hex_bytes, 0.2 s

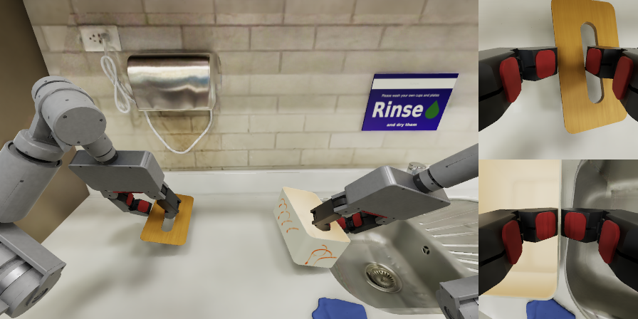R 245 474 514, -40 80 46, 92 38 14, 1. L -276 467 576, 4 89 46, 99 1 -10, 19. Base. Camera 547, 0 44 90, 100 1 0

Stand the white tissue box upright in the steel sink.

80885A7D87ED8007EDFFF7FA81E817800800800E6F800800800
